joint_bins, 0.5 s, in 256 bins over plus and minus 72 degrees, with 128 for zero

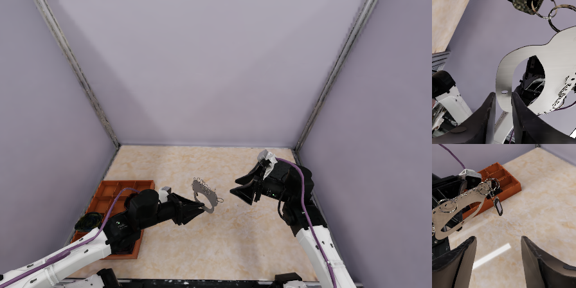R joints 7 58 55 -4 -59 9, 261 -127 331, 41 91 -6, 87 -41 -28, 52. L joints -46 62 45 -3 13 -111, 210 -5 271, 48 -81 -33, 53 -3 85, 17. Camera -68 -52 857, 70 -1 -71, 1 -100 2

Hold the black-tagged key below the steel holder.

131 139 136 133 115 124 119 117 127 130 144 123 128 5
